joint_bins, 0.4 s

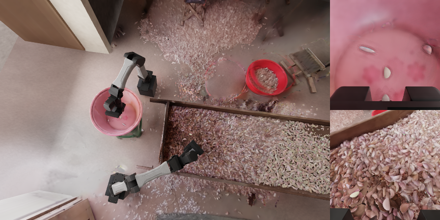R joints 36 131 127 -33 -15 -11, 471 -55 373, 48 66 -57, 81 -58 0, 31. L joints -108 95 75 -48 -8 -14, -95 112 300, 1 -39 -92, -100 4 -3, 12. Camera 299 -158 1476, -6 28 -96, 98 22 0

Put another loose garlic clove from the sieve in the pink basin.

128 128 128 128 128 128 107 128 128 128 128 128 128 22
